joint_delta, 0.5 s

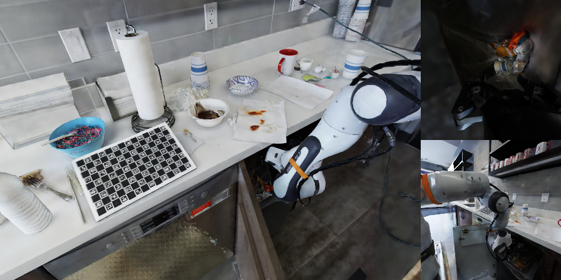R joints -12 78 9 -99 2 211 -95, 651 -38 -304, 57 1 -83, -81 18 -55, 88. Camera 164 518 518, 66 -38 -65, -53 -85 -5

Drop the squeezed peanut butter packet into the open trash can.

R499459494439508501499499
